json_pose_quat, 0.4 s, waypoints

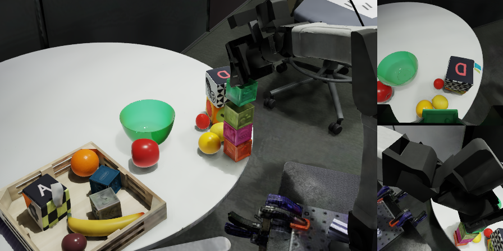R 330 -366 228, 63 -47 -62, -60 -80 -1, 44. Camera 165 562 822, 24 -75 -62, -95 -30 0
{"arm": {"position": [0.330, -0.366, 0.228], "rotation": [0.135, 0.854, -0.285, 0.414], "gripper": 0.044}}

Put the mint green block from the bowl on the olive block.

{"arm": {"position": [0.329, -0.366, 0.213], "rotation": [0.133, 0.854, -0.287, 0.412], "gripper": 0.030}}
